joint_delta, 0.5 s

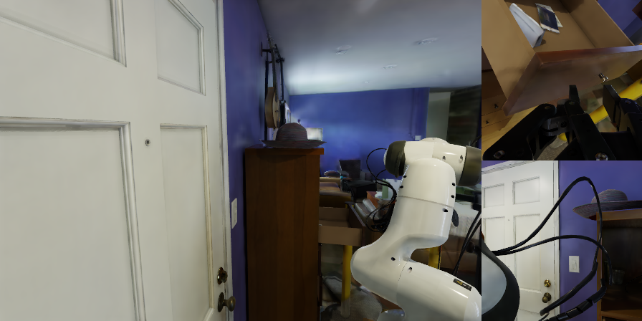R joints -116 21 17 -117 87 130 15, 683 41 -391, 54 73 -41, 80 -31 51, 31. Camera -623 96 101, 87 47 -13, 47 -88 -3

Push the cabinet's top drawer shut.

R579563527541496548356499
